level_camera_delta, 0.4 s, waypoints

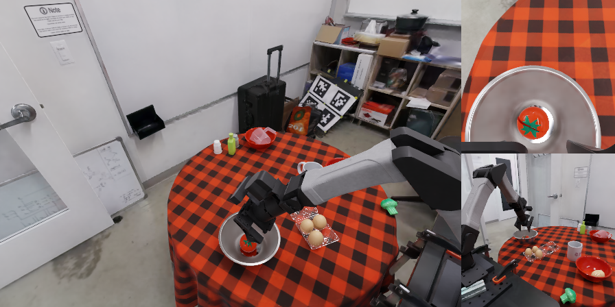R 50 638 403, -50 82 27, 50 2 87, 74. Camera 747, -3 63 78, 100 5 0

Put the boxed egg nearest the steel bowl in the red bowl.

R644480505483556484500
